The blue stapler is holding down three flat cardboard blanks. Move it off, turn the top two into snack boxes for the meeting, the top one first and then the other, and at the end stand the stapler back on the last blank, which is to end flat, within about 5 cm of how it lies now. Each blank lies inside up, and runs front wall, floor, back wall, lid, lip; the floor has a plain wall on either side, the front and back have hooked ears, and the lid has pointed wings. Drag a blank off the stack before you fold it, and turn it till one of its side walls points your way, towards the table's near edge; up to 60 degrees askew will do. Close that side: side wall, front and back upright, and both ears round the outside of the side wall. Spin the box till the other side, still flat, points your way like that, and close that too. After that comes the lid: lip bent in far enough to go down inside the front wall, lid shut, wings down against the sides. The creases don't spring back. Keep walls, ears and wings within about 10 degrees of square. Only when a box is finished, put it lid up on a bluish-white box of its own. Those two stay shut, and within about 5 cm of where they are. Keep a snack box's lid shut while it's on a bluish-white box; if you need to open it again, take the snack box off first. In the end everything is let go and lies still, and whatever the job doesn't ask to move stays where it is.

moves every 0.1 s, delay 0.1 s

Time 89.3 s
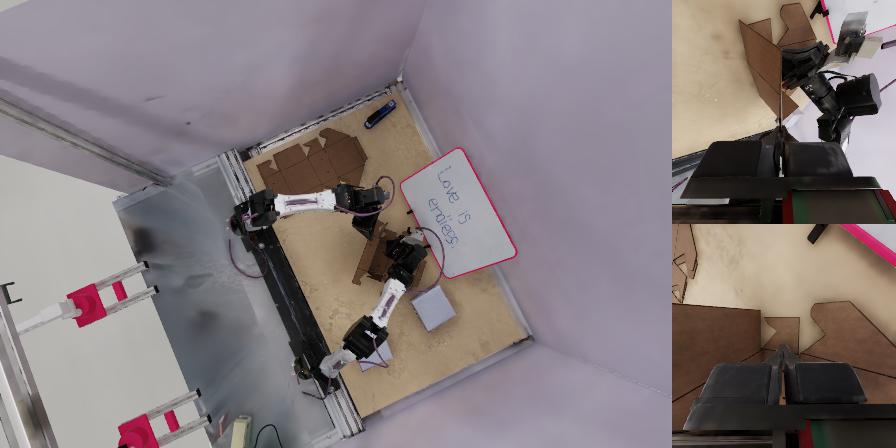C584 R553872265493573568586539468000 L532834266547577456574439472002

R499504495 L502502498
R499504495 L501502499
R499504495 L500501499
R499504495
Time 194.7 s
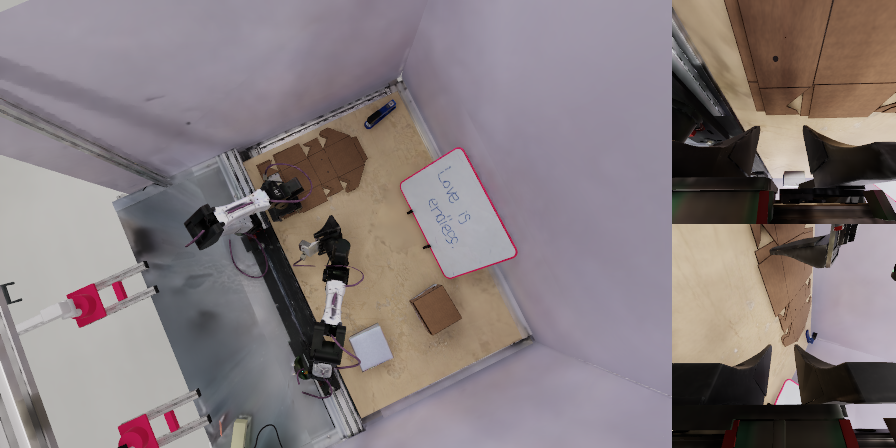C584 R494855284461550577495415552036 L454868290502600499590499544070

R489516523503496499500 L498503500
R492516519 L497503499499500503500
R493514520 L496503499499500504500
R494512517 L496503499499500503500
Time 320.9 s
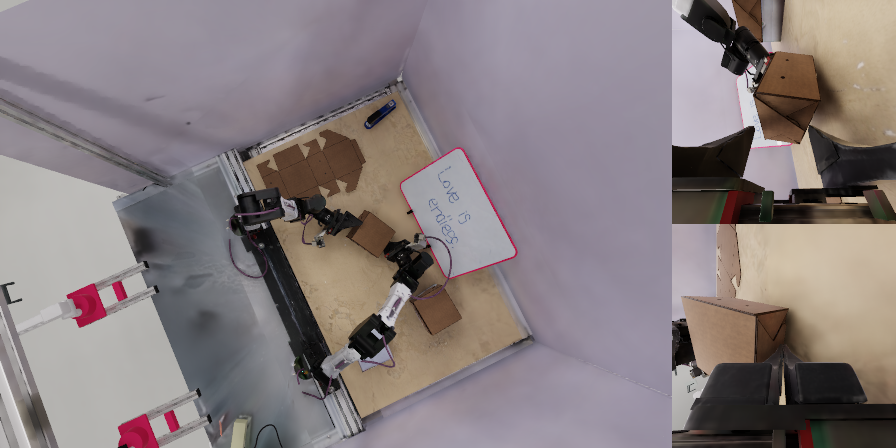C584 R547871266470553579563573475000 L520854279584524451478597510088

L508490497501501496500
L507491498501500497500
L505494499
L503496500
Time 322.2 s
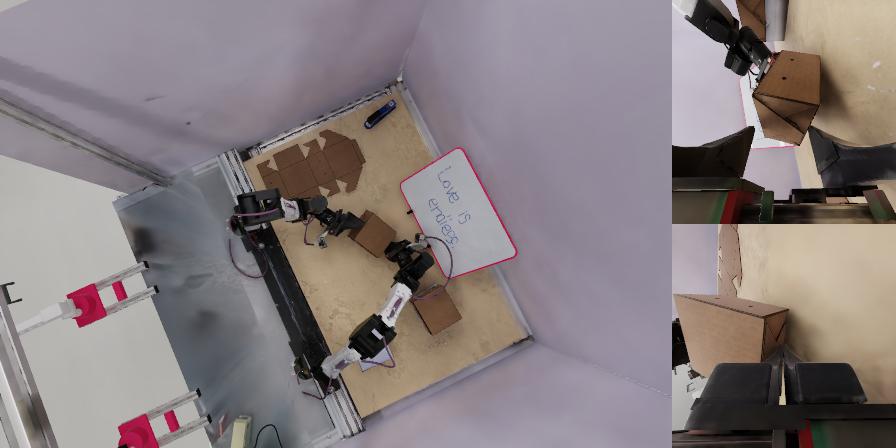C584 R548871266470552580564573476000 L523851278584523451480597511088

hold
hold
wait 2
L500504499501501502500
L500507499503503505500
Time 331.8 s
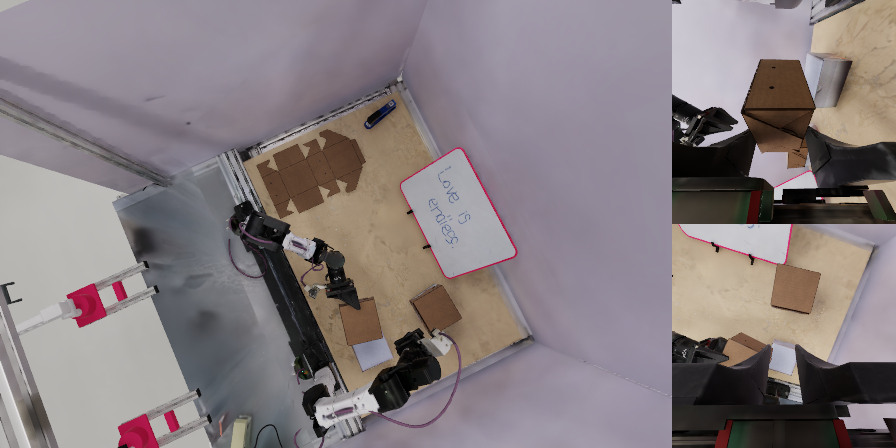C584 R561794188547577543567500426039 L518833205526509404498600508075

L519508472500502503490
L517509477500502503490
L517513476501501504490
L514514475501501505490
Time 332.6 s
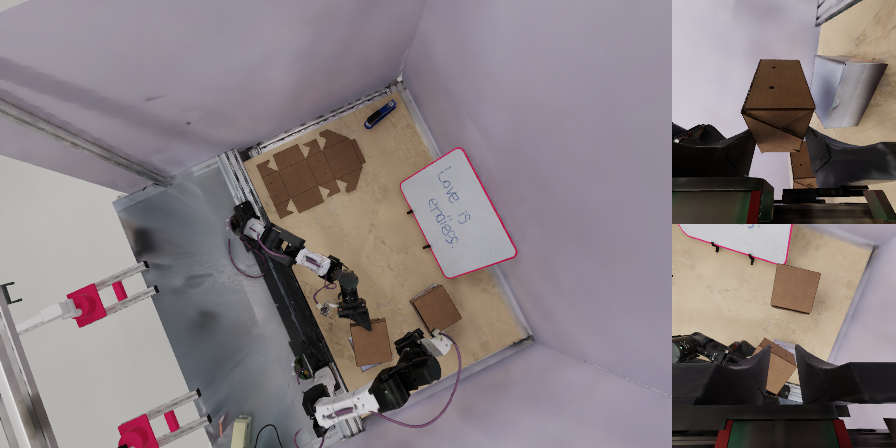C584 R561794188547577543567500426039 L527833187520507402502600507075

L505526489499498505490
L504524492498498503490
L504519496497499502490
L505514499496499500490
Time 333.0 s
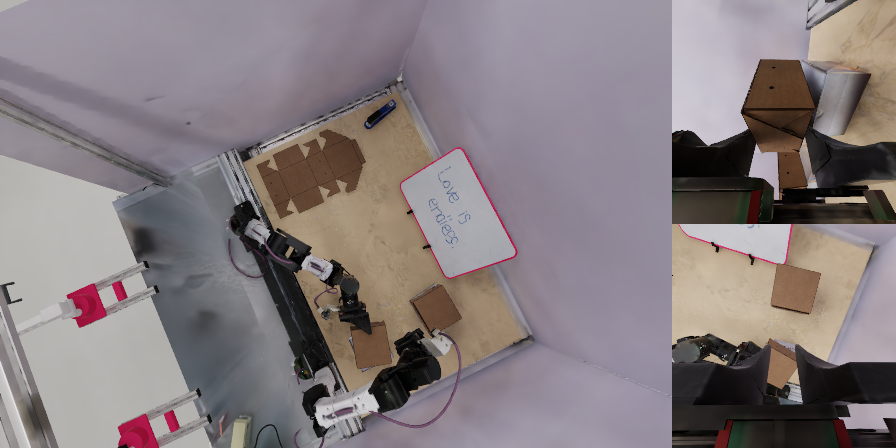C584 R561794188547577543567500426039 L528843183520509402497600509075

L504509501496499500490
L503506501496499500490
L502503501497499500490
L502502501
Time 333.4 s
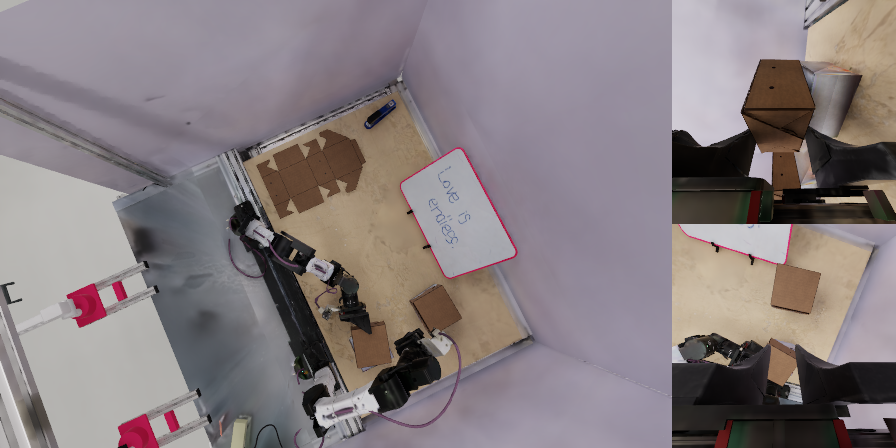C584 R561794188547577543567500426039 L528846183520507402498600507075

L502503501498499501514
L502504501
L501504501
L501506501499499502492
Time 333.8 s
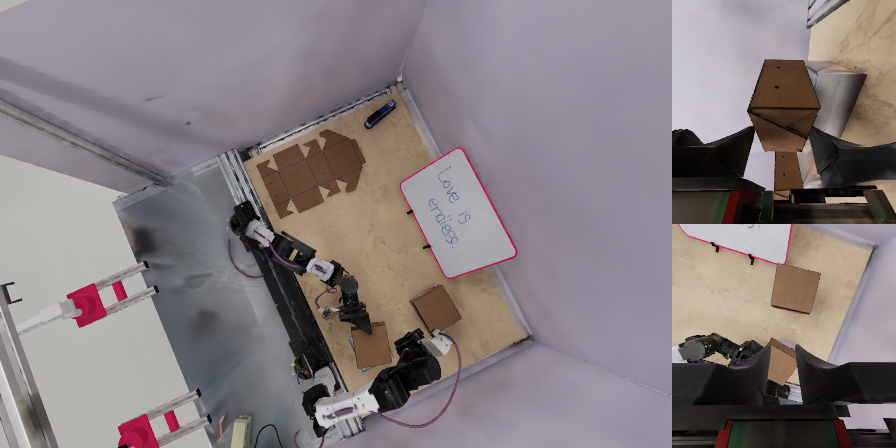C584 R561794188547577543567500426039 L529845182520506402500600506087

L501506501499500502491
L501505501500500502493
L501502501
hold
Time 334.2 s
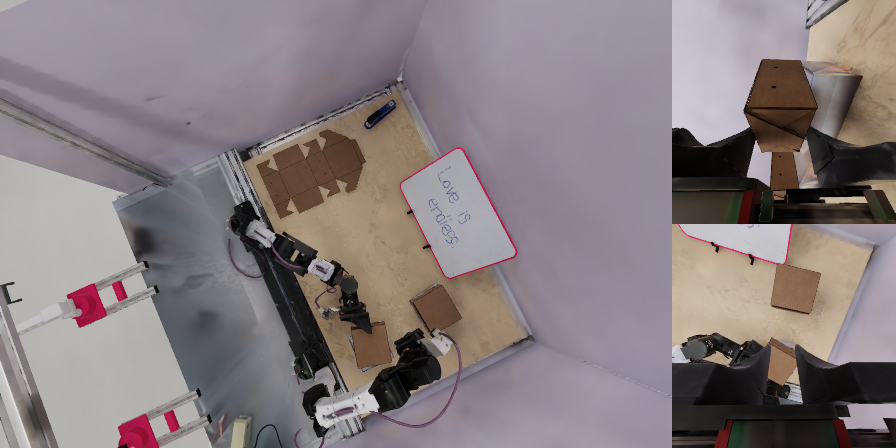C584 R561794188547577543567500426039 L529846182521505402498600505079

hold
L500498504500500500509
L499498508500500500509
L495498521500499500507
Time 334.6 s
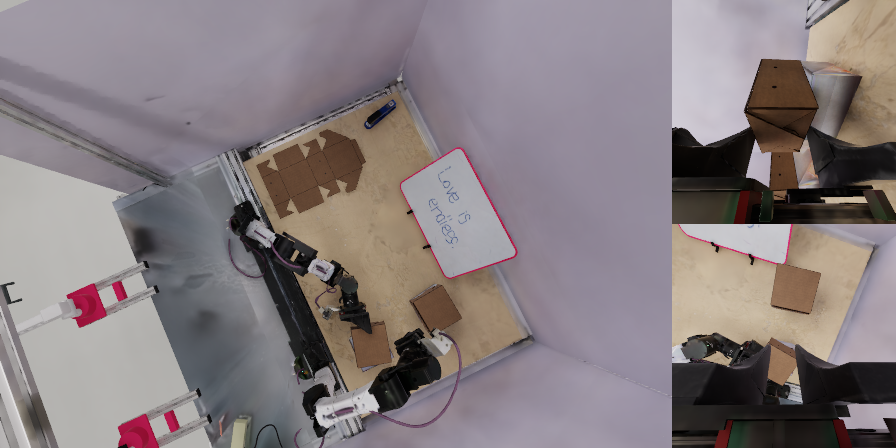C584 R561794188547577543567500426039 L529847182521505402497600505084

L490498535
L489488533502500500500
L492470522503500499500
L495462504505501499500
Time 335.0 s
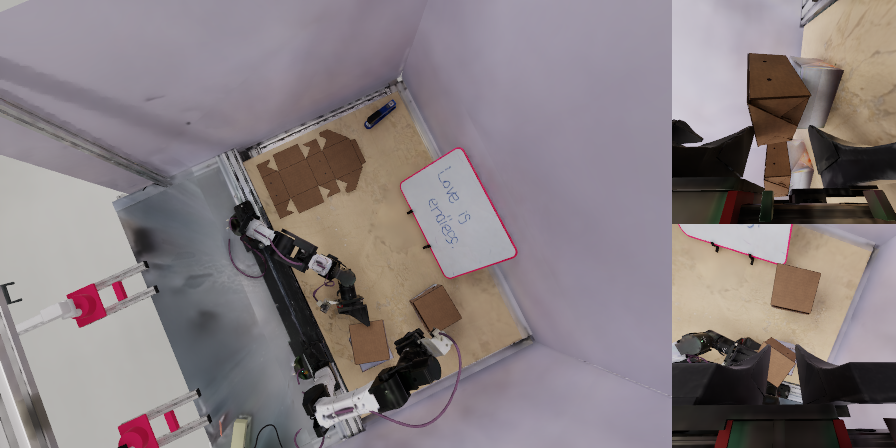C584 R561794188547577543567500426039 L527850189522507403495600506088

L493464493506502499500
L495478485507502500500
L498489482507501500500
L498496481506501501500
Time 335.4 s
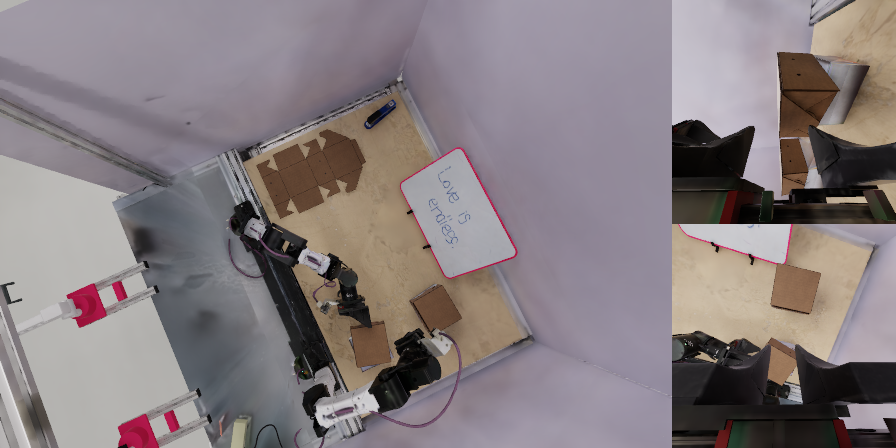C584 R561794188547577543567500426039 L527838190522509403496600508088

L499498487505500500500
L500496491504500500500
L501496492503500499500
L500496491503500499500
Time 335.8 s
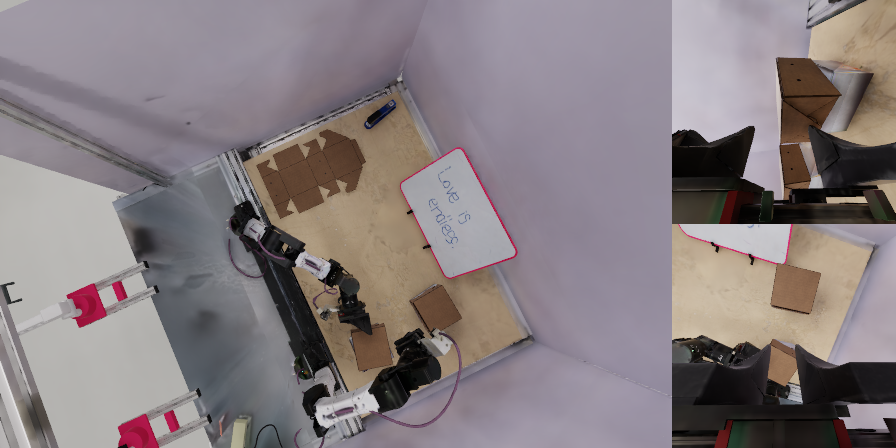C584 R561794188547577543567500426039 L528838184521513403494599512088

L500496490503500499500
L499497489503501499500
L499499490503501499500
L499500494
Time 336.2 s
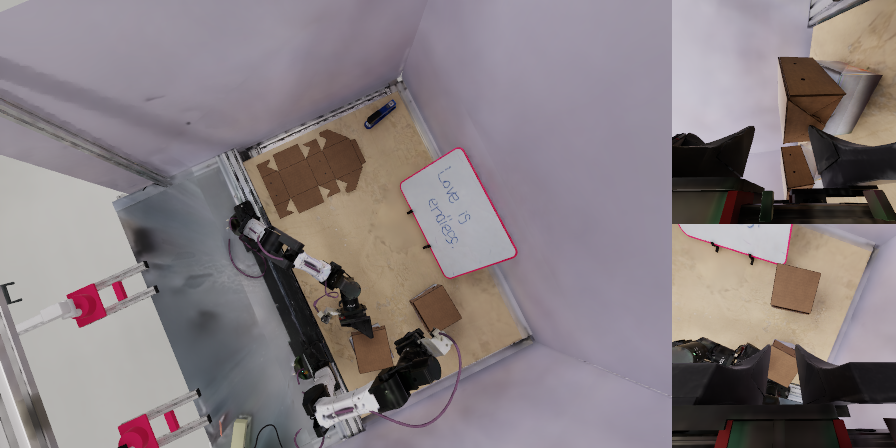C584 R561794188547577543567500426039 L528836182522514403494599513088

L499503496
L498505498
L498504498
L498504498
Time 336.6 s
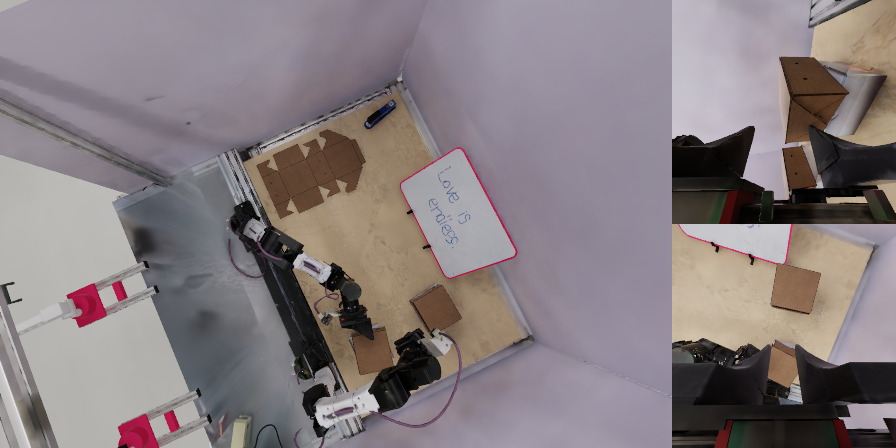C584 R561794188547577543567500426039 L529835181522514403494599513088

L498504498
L498503498
L498502499
hold
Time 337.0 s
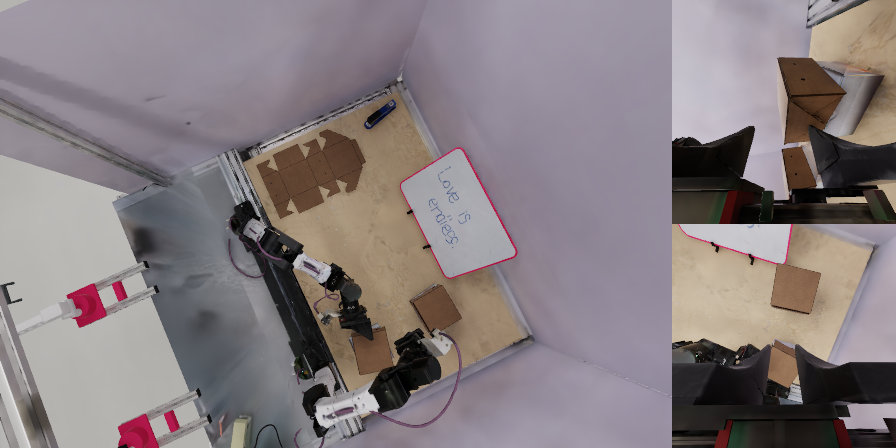C584 R561794188547577543567500426039 L528836181521516404495599515088

hold
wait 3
L494495513502498500500
L488490526504496501500
L484487533505495501500
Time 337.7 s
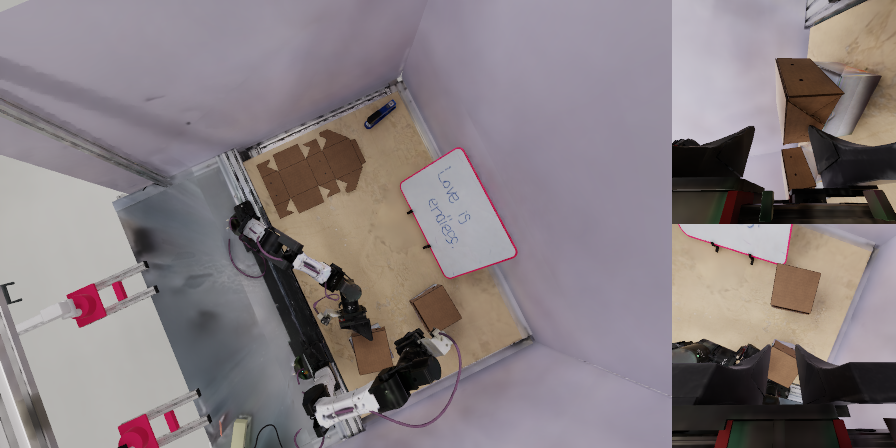C584 R561794188547577543567500426039 L527837181521517404494598517088

L478475536507493501500
L479467538508490499500
L477472538510488501500
L475479538512486503500
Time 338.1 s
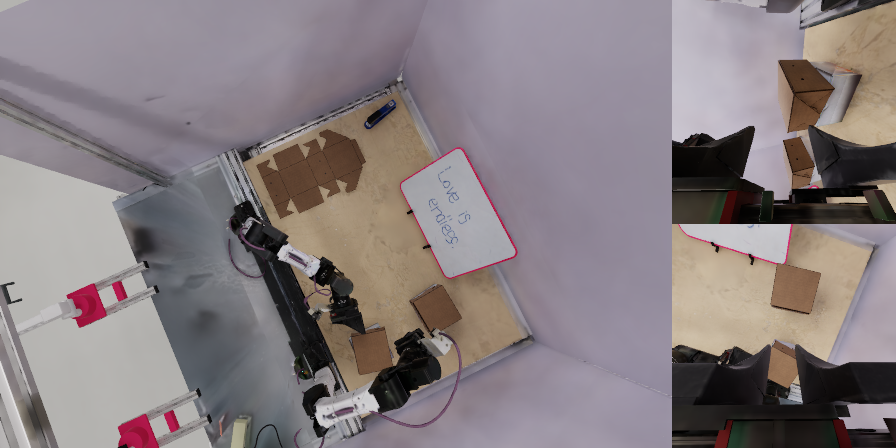C584 R561794188547577543567500426039 L520830189526523406493597522088

L473487537514485506500
L473496533514486508500
L476504536512486509500
L479511541509485509500
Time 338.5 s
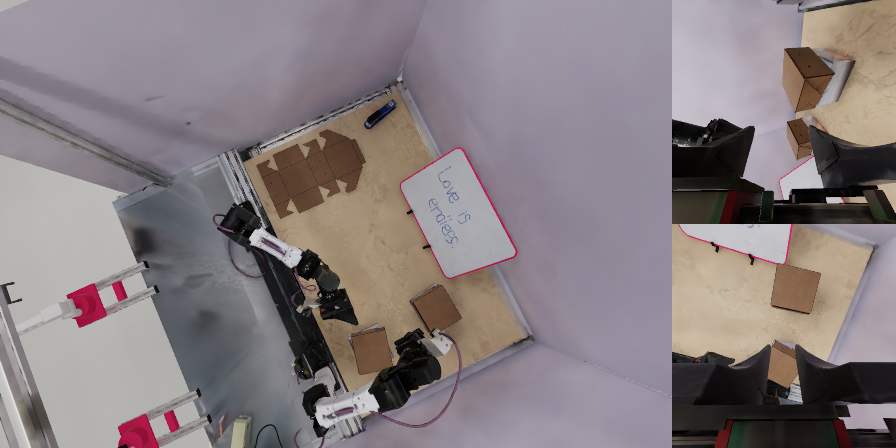C584 R561794188547577543567500426039 L513820198538532413489595530088

L484518547506482510500
L487517550503481510500
L491511551499479510500
L495507552497477509500
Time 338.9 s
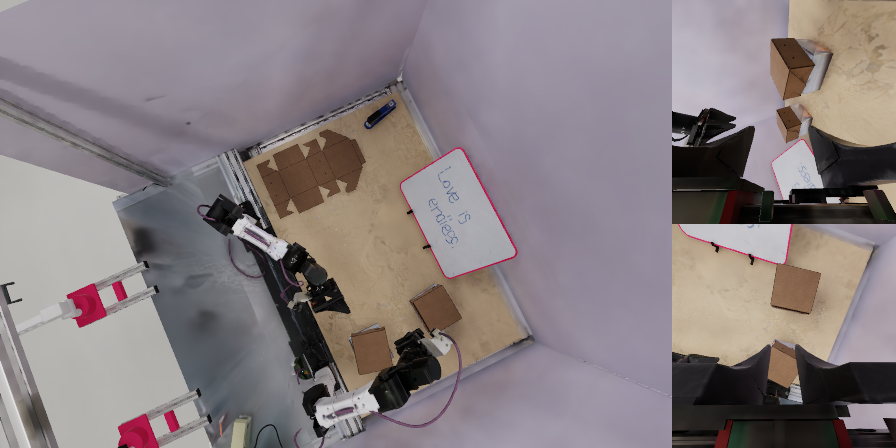C584 R561794188547577543567500426039 L507822209546540421480592534088

L497507552494475509500
L498508551492475509500
L499509552490474510495
L501508552488473509495
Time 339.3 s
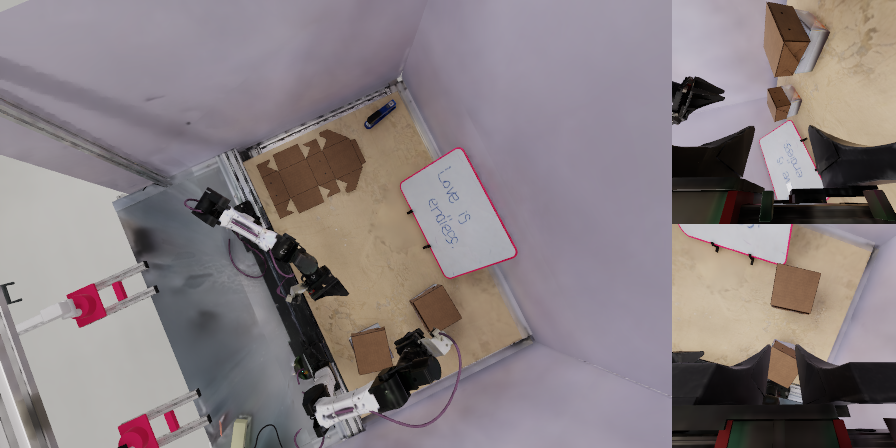C584 R561794188547577543567500426039 L505822222559540430468591525088

L502506549486472508495
L503506547485472508500
L505505545483472507500
L506502545482471505500
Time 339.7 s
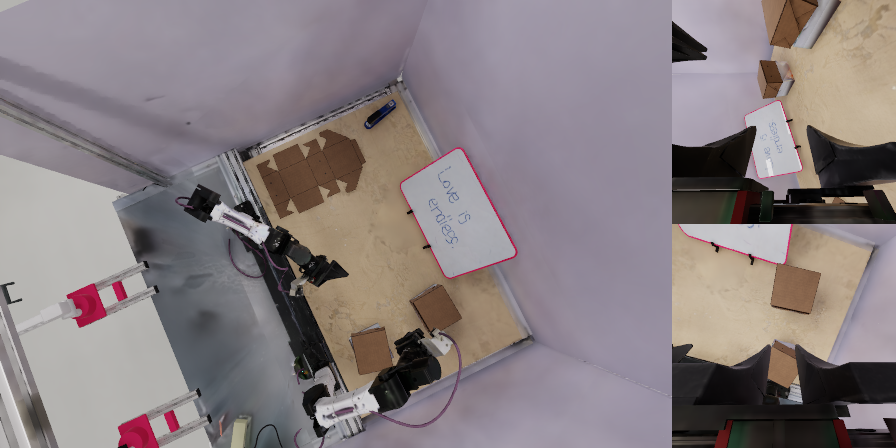C584 R561794188547577543567500426039 L504824233570539441459590511083

L507501543481471504500
L507500542481472503500
L508499541480472502500
L507500541480472502500
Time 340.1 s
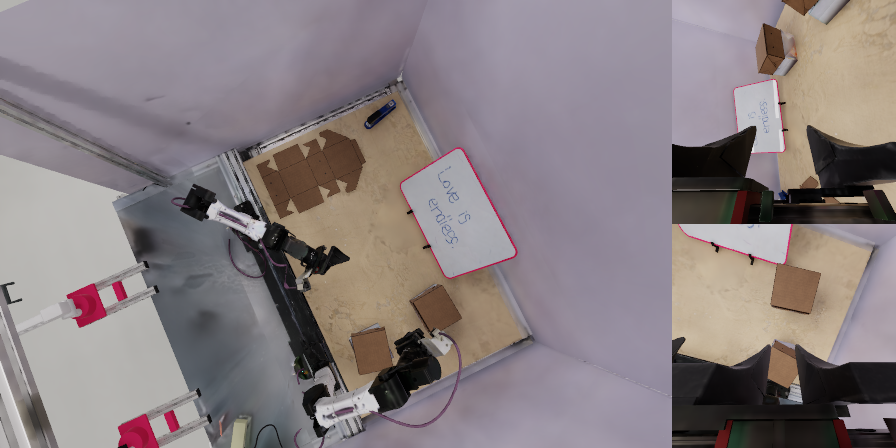C584 R561794188547577543567500426039 L506825245582537456453587486083

L507500540479472502500
L507499539479472501500
L507499539479472500495
L507500539479472500495
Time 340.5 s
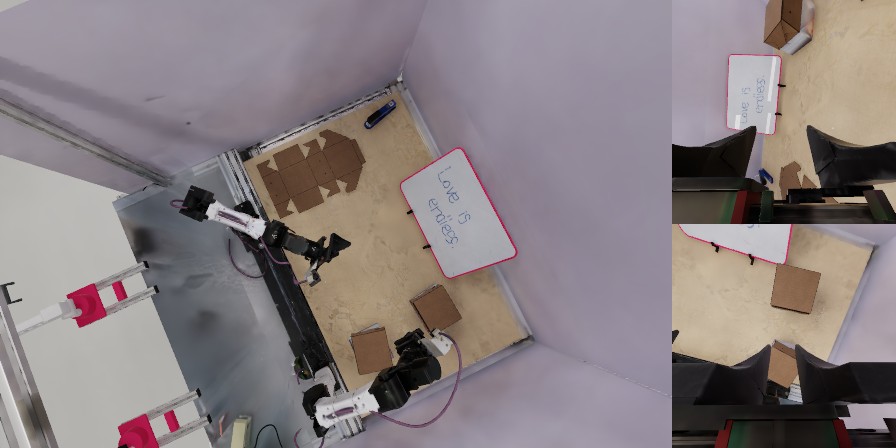C584 R561794188547577543567500426039 L507826255590534472457582462082

L507501539479472500500
L507502539479472500500
L508502538479472500500
L509501538479472500500
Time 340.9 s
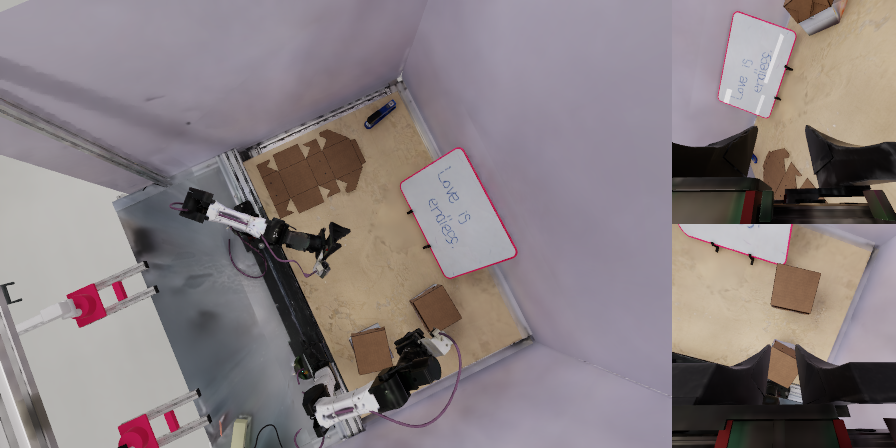C584 R561794188547577543567500426039 L509827265593534489466573441078

L511498538478472498500
L512494538478472497500
L511494538478473497500
L511496539479473498500
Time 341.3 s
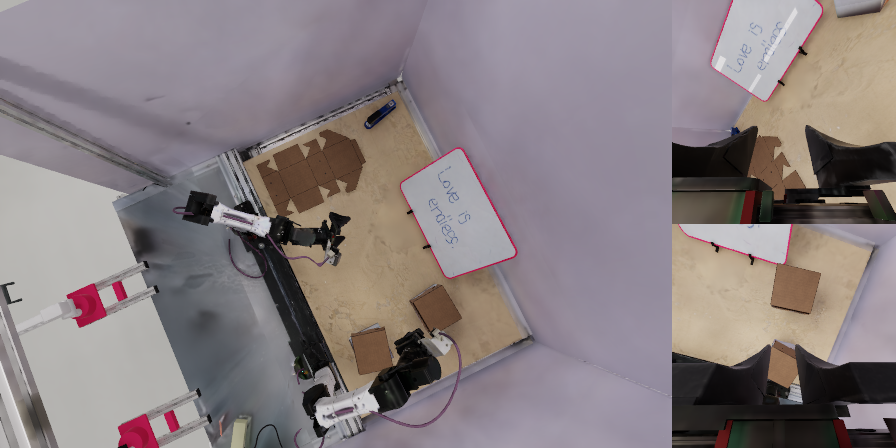C584 R561794188547577543567500426039 L511829273593535504479563425078

L510497540479473498500
L509500540479473499500
L509502541479473499495
L509502542479473499495
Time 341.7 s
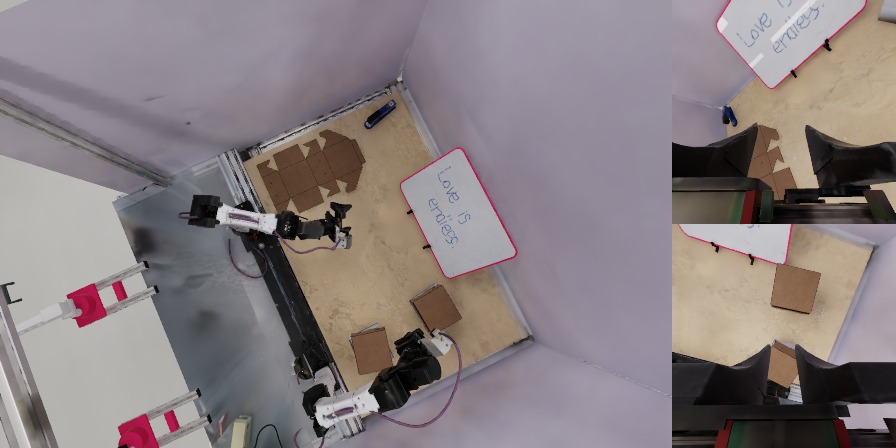C584 R561794188547577543567500426039 L514828285590538522501548412077

L509503545480474499495
L509504546480474499500
L509505548480474499500
L510506548480475499500
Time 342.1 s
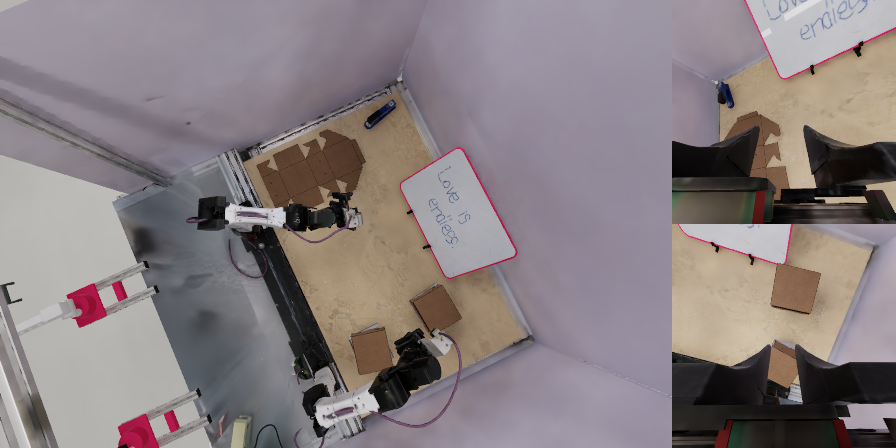C584 R561794188547577543567500426039 L517829296584543534520534408072

L510506549481477499500
L509507548482478499500
L506505532486485499500
L507505531487487499500
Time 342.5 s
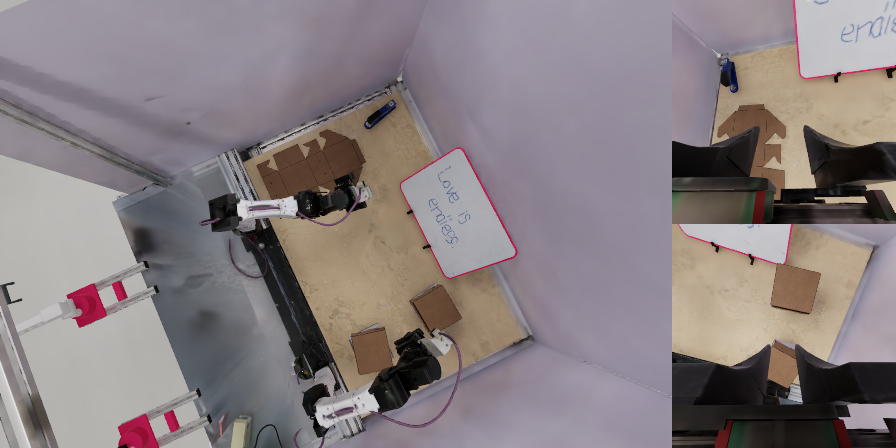C584 R561794188547577543567500426039 L521831312572551547543519412072

L507506533487488499500
L506504529490490498500
L506506534490489499495
L506507534490490500495
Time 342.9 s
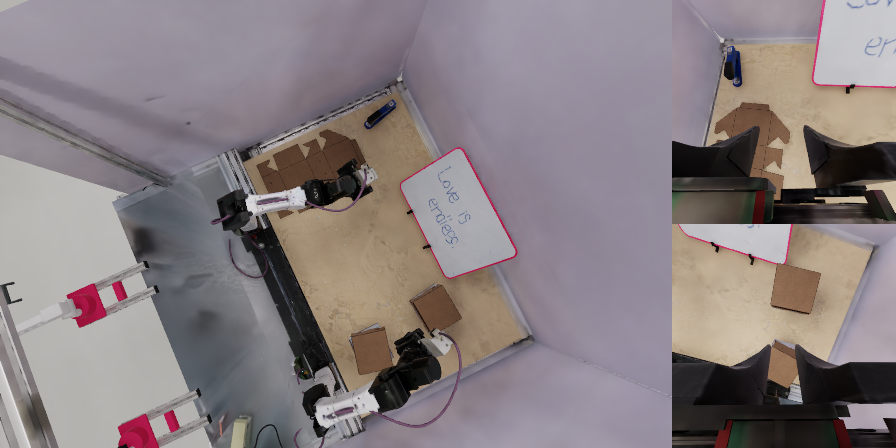C584 R561794188547577543567500426039 L522832322566556549553511416072

L508503528492492499500
L507504535492492499500
L505507536492493499500
L505504529493494499500
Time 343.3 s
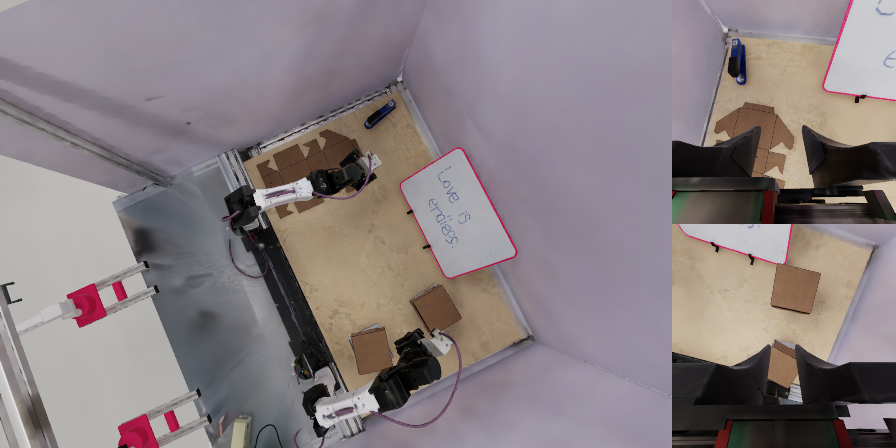C584 R561794188547577543567500426039 L525834330562560550559507419068

L505505535494494499500
L505506536494495500500
L506503530495496499500
L505505536495497500500
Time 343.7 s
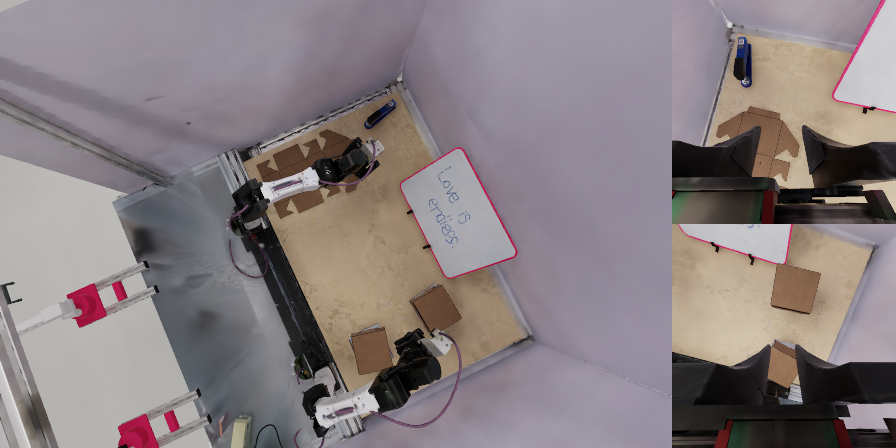C584 R561794188547577543567500426039 L526835338559563550562504422068

L503508537495498501500
L504506531496499500500
L504510536497499501500
L503514537497500502500
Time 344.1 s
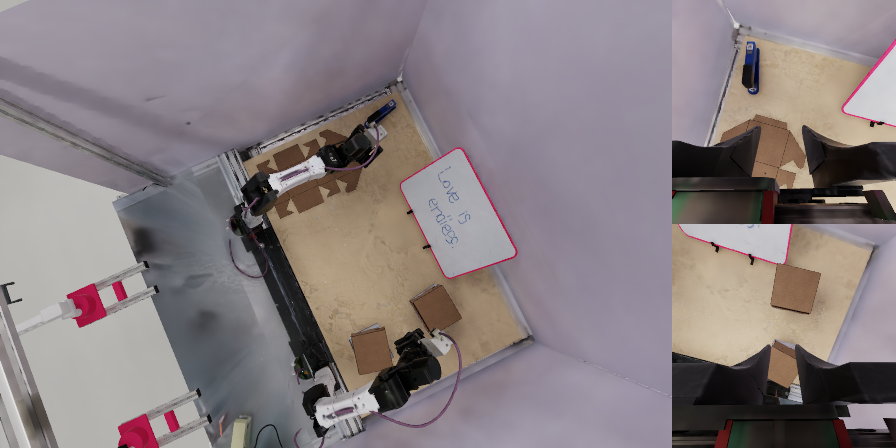C584 R561794188547577543567500426039 L529836350557565550565501424068

L506512536
L505515540498500502500
L504517541
L505515539499501502500
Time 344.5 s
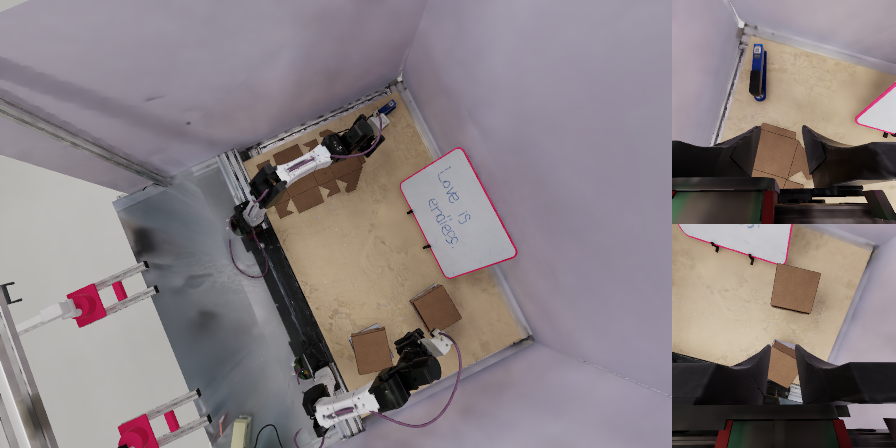C584 R561794188547577543567500426039 L530841360555567549566500425068

L505516539
L502516536498502502500
L503514533
L501511527
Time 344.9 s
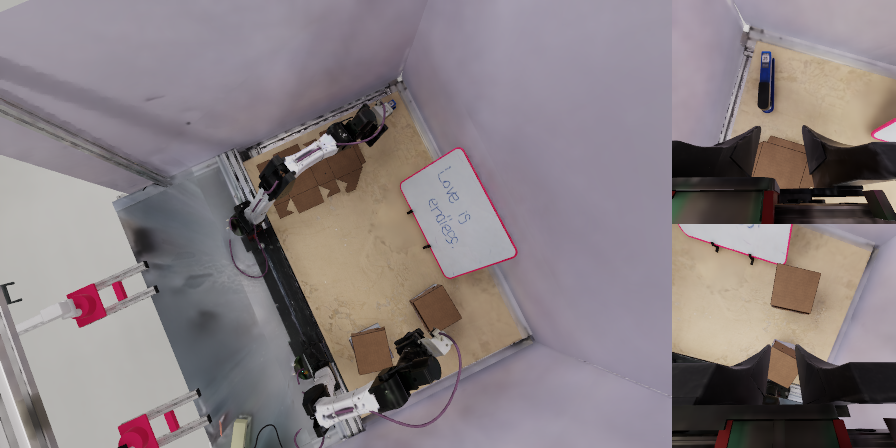C584 R561794188547577543567500426039 L533846372554569548566501425068

L499510522
L499509518499501501500
L500506518
L499506518
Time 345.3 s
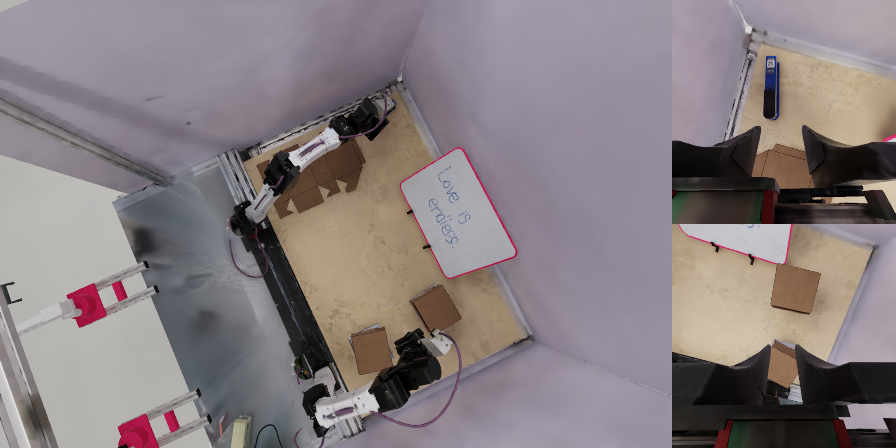C584 R561794188547577543567500426039 L534849377554570547565501424068

L497507516
L497507516499500501500
L497506516
L498505516
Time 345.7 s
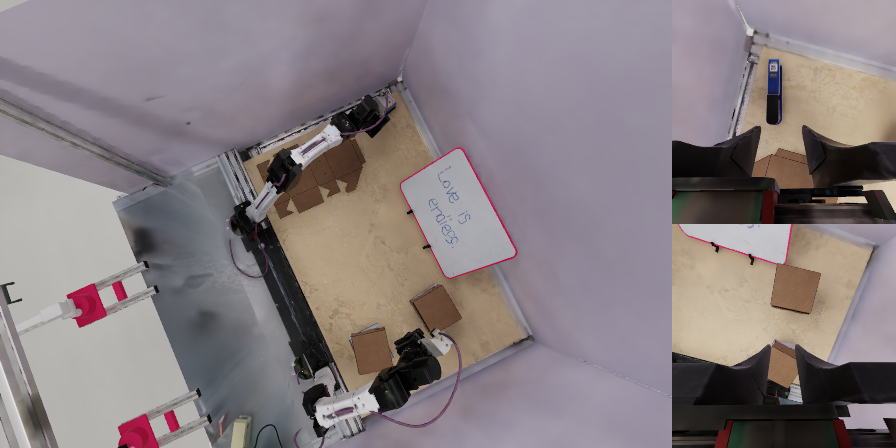C584 R561794188547577543567500426039 L535850380553571547565501424068

L496506512
L495505509
L495503508
L496502507
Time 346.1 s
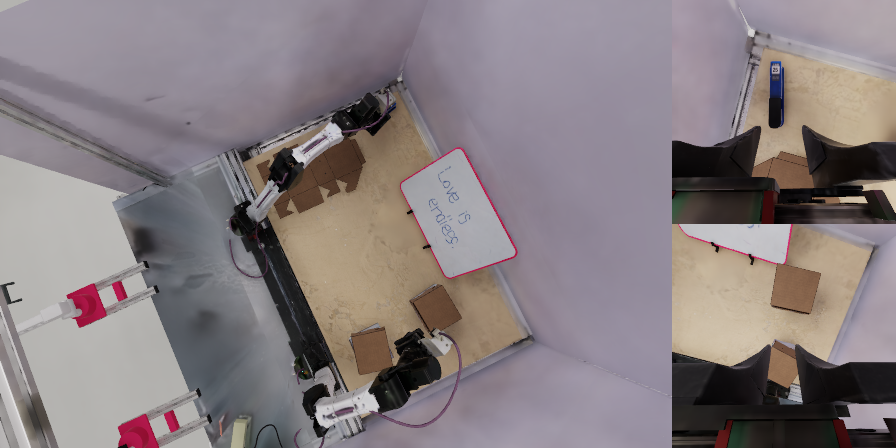C584 R561794188547577543567500426039 L536851382553571546565501424068

L496502508
L496502508
L496502507
L498501506
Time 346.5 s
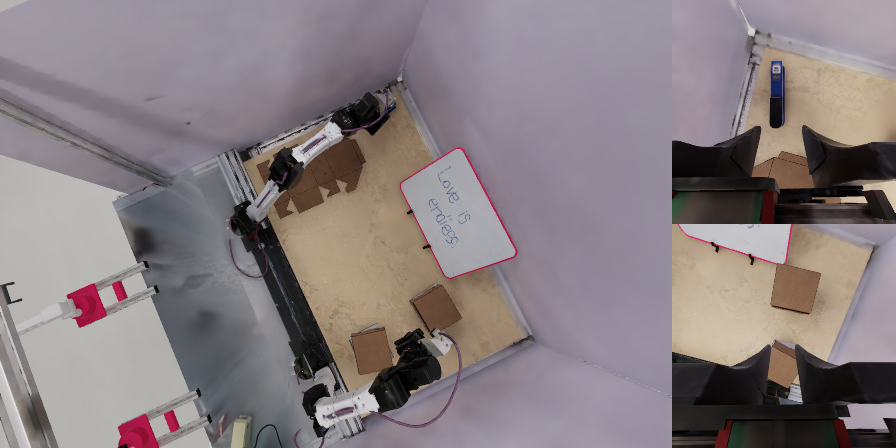C584 R561794188547577543567500426039 L535851382553571546565501424068

L500500503
L503499500
L503499499
L502498499
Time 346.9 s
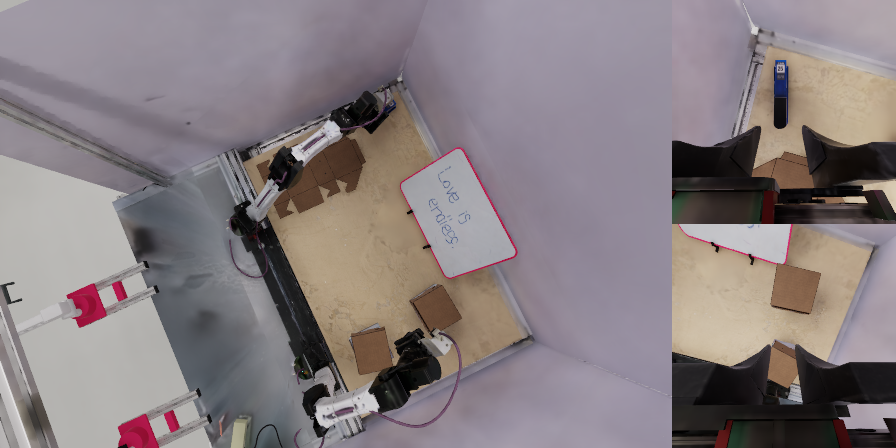C584 R561794188547577543567500426039 L534852384552572546565501424068

L502498499
L502498499
L502498500
L502498500
L502499499
L501499499
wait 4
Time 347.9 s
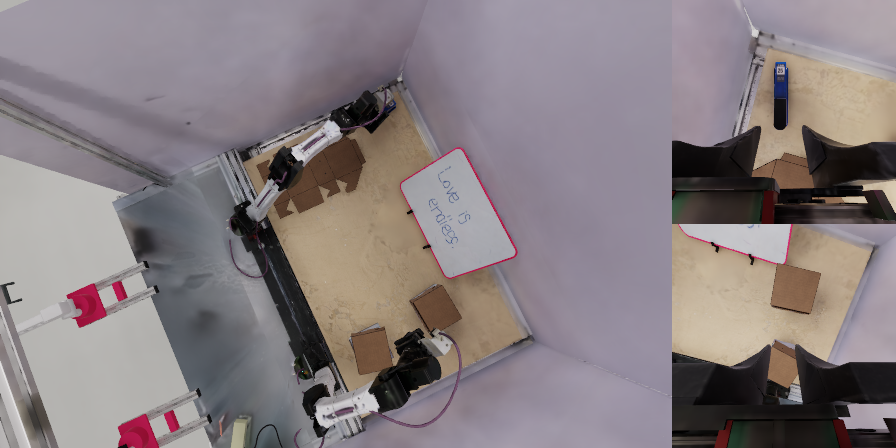C584 R561794188547577543567500426039 L534852385553571546565501424068

L506510504
L511520510
L516529515499500500495
L516535515499500501495
L512532511
L506521506
